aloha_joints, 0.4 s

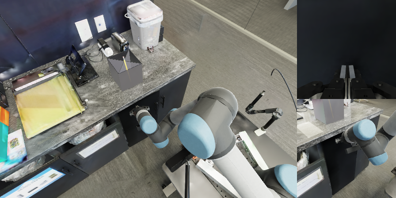R joints -163 -36 102 -202 -112 201, 692 256 -80, 75 -17 -65, 22 98 0, 1. Camera 201 475 812, 47 -29 -83, -53 -85 -1
[-2.840, -0.624, 1.777, -3.522, -1.961, 3.501, 0.02]

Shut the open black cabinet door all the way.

[-2.850, -0.618, 1.769, -3.527, -1.944, 3.479, 0.00]
